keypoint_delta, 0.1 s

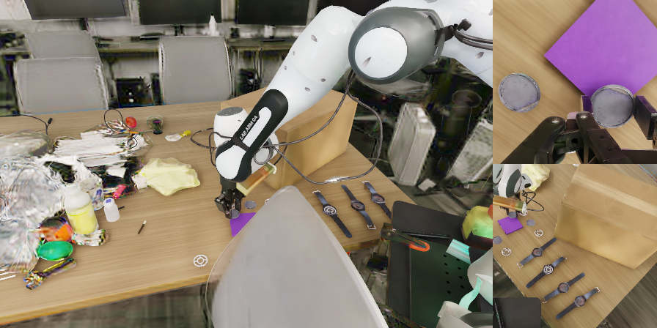R -24 666 727, 1 100 -1, -58 -1 -81, 39. Camera 700, 2 55 83, 100 -3 0

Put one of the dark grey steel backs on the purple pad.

R498510501476500470521501532
